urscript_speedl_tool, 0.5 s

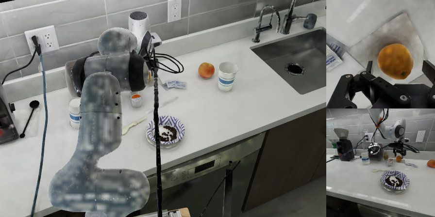R -91 1027 1286, 1 98 19, -96 -4 29, 88. Camera 1066, 0 70 71, 100 0 0

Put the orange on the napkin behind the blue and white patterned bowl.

speedl(in_tool([-0.002, 0.001, -0.135, 0.00, 0.00, 0.00]), a=5)
rq_move(0)
